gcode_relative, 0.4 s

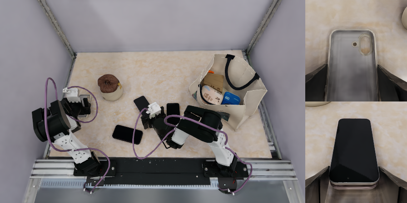R 280 54 31, 85 49 -21, 50 -87 0, 72. L 350 435 19, 91 1 -41, 1 -100 -1, 75. Camera -163 -5 955, 49 4 -87, 1 -100 -4

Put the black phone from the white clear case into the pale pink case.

T1 G91 G1 X-0.1 Y0.5 Z0.1 A-0.2 B0.3 C0.2 S86.4
T2 G91 G1 X0.0 Y0.0 Z0.0 A0.0 B0.0 C0.0 S59.7
